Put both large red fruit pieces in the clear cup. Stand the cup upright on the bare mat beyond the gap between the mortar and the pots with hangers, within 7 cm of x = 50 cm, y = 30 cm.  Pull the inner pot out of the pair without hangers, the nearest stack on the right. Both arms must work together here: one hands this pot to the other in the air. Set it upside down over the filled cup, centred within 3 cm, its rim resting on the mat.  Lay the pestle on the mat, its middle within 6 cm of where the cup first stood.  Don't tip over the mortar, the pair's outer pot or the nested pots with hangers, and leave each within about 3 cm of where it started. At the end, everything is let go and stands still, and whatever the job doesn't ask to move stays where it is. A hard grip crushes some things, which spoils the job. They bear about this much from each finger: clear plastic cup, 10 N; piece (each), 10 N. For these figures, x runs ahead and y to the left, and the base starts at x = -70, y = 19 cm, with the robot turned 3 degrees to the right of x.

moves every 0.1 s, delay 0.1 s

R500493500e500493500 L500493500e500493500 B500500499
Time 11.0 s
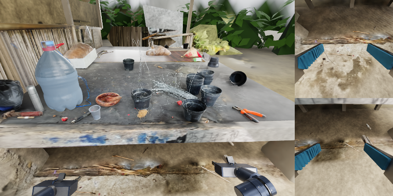C530 R604682375503566575600499497092e608641248 L394694361499566575600500501092e389645233 E500530

R501485500e500486500 L500485501e500486500
R501481500e500482500 L501481501e500482500
R500482500e500482499 L501481500e500482500
R500482500e500482499 L500481500e500482500
R500481499e500482499 L500481501e500482500
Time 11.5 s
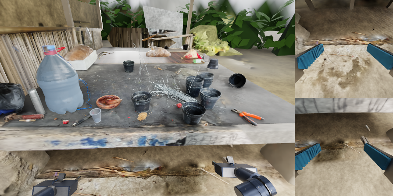C529 R607677379503566575600499497092e612637252 L397689363499566575600500501092e393641235 E500530

R500481500e500482499 L501481501e501482500
R500481500e500482500 L501481501e501482500
R501481500e500482500 L500481500e500482500
R501482500e500482500 L500481500e500482500
R500482500e500482500 L500482501e500482500
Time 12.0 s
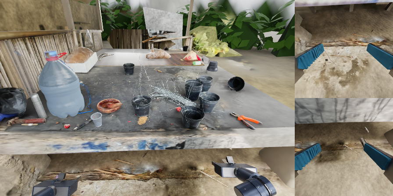C530 R603680376503566575600499497092e608641250 L394693362499566575600500501092e389644234 E500530

R500481500e500482500 L500482501e500482500
R500482499e500483499 L501481500e500482500
R501482499e500482499 L501481500e500482500
R501482500e500482500 L500481501e500482500
R500481500e500482500 L500481501e500482500
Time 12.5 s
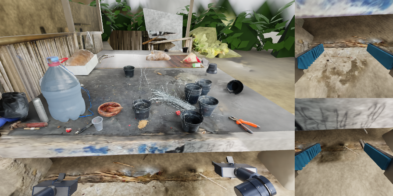C530 R607682376502566575600499498092e613643249 L398695359499566575600500502092e395647231 E500530

R500481500e500482500 L501481500e500482500
R501482500e500482500 L501481500e500482500
R501481500e500482500 L500481501e500482500
R500481500e500482500 L500482501e501482500
R500482500e500482500 L500482500e501482500
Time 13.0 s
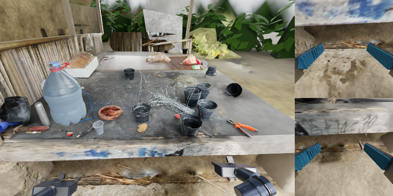C530 R608684377502566575600499499092e615645251 L399697359498566575600500502092e396648231 E500530

R501482500e500482500 L501481500e500482500
R501482499e500483499 L501481501e500482501
R500481500e499483500 L501482501e500482501
R500485500e500485500 L500484500e500485500
R500491500e500492500 L500491500e500492500
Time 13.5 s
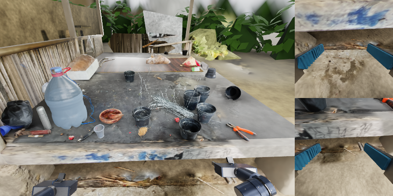C530 R606678378503566575600499497092e611640251 L397691362499566575600500501092e392644234 E500530

R501497500e500498500 L500497501e500498500
Re500500499 Le500500501
Re500500499 Le500500500
Re500500499 Le500500500
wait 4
R495496494498502503500 L505494495498501499500
R489492489496505506500 L510490490496503498500
R478485478492510513468 L519480481492506496460
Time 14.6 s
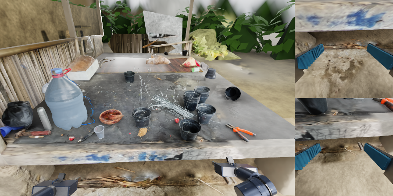C530 R604678375502568573600503494092e609641252 L399690360501568573600498500092e391644236 E500530

R469478468489514519468e489499506 L527471472488508494460
R461472462487517523485e482498510 L533465465485509493472
R458470458485518525500 L536461462483510493490
R454468456485519527500 L538457462483511492500
R455468456485519526500 L538457462483511492500
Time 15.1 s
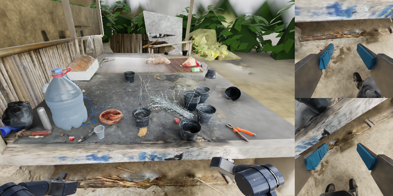C530 R584664354490583554582538457061e595639256 L417672341523585548597483485048e386642246 E500530

R458470459486517524500 L535460464485510492500
R462473463487515522500 L531464469487509493500
R472479473491511516500 L523473477490507495500
R481486483494507510500 L515481486494505497500
R492493492497504505500e503499502 L508491493497503498500
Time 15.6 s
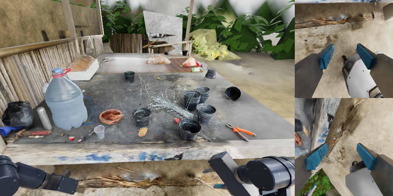C530 R567652337472587541552550431061e579635260 L431656326537589524592468476048e390638262 E500530

R498498498e510502500 L502497499
hold
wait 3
B504497500
B508494500
B512491500
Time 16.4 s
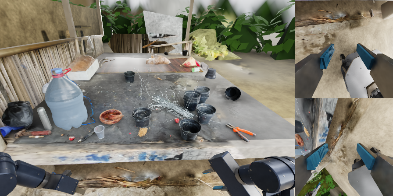C530 R567651337472587541550550429061e580635261 L432655326539589524591467476048e391637264 E500530

B514489500
B515488500
B516487500
B516487500
B516487500
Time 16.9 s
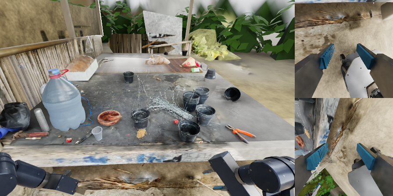C530 R567653337472587541550550429061e579637261 L432657326539589524591467476048e391639264 E500530

B516487500
B516487500
B516487500
B516487500
B516487500
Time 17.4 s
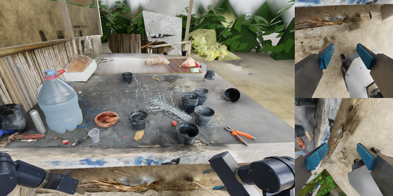C529 R564654338472587541550550429061e576638262 L428658328539589524591467475048e387640266 E500530

B516487500
B516487500
B516487500
B516487500
B516487500
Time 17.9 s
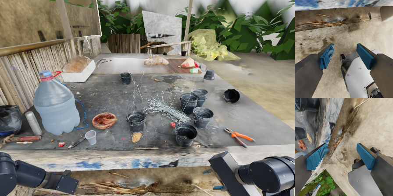C530 R564655336472587541550550429061e576639260 L429659326539589524591467475048e388641264 E500530

B516487500
B516488500
B516488500
B516488500
B516487500
